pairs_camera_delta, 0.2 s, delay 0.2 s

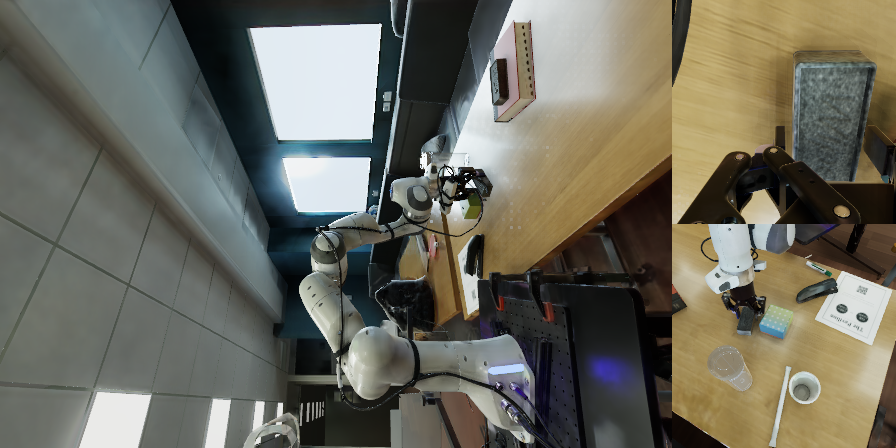R 547 -156 1230, 99 -10 7, 3 76 64, 65. Camera 514, -100 1 4

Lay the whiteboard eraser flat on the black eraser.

position x=+0 y=-1 z=+0 rotation rx=+0.3 ry=-0.2 rz=+0.1 grip=-5
